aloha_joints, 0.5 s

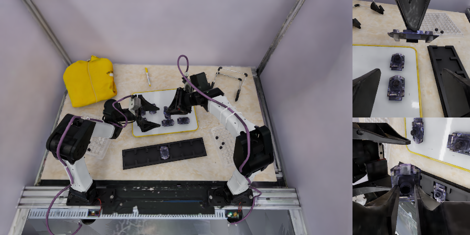R joints 23 101 80 -32 -35 37, 344 -36 180, 23 73 -65, 6 -67 -74, 22. L joints -19 111 43 71 65 -8, 335 26 143, 10 -99 3, -99 -10 9, 87. Camera -82 -48 931, 46 -2 -89, 0 -100 2
[-0.323, 1.934, 0.757, 1.240, 1.141, -0.139, 0.99, 0.394, 1.755, 1.402, -0.557, -0.617, 0.645, 0.25]

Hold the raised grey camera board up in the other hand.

[-0.324, 1.919, 0.749, 1.342, 1.132, -0.163, 1.00, 0.395, 1.755, 1.400, -0.563, -0.610, 0.640, 0.00]
